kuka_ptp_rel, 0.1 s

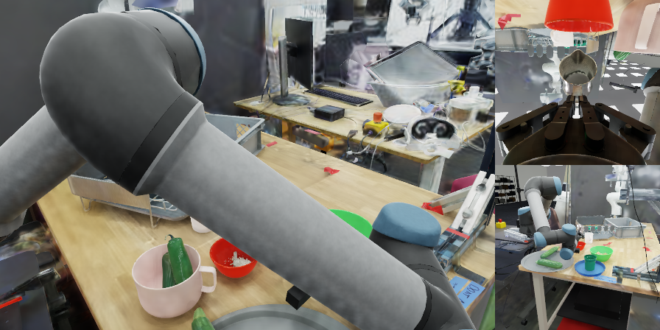R joints -226 -33 73 -27 -53 -8, 513 -123 161, -11 98 17, -99 -11 0, 5. Camera 180 -547 521, 55 72 -42, 77 -63 -5

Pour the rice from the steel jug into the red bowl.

PTP_REL {A1 -0.02, A2 -0.17, A3 0.01, A4 0.16, A5 -0.01, A6 0.01}
GRIP(0.3)
